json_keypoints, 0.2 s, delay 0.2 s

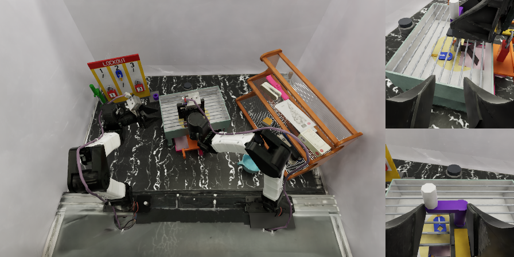R 394 37 208, 98 18 1, 18 -98 3, 57. L 348 182 194, 44 -89 -4, -90 -44 2, 40. Camera -192 2 962, 51 2 -86, 1 -100 -2
{"right": {"points": [275.5, 14.7, 206.8, 386.5, 74.4, 206.4, 400.5, -1.0, 209.0]}, "left": {"points": [294.4, 289.7, 198.8, 320.9, 169.0, 194.0, 374.5, 195.6, 193.1]}}

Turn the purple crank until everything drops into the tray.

{"right": {"points": [272.9, 11.7, 200.7, 380.9, 81.9, 200.1, 399.9, -10.1, 203.3]}, "left": {"points": [294.6, 289.8, 198.7, 321.1, 169.1, 193.9, 374.6, 195.6, 192.9]}}
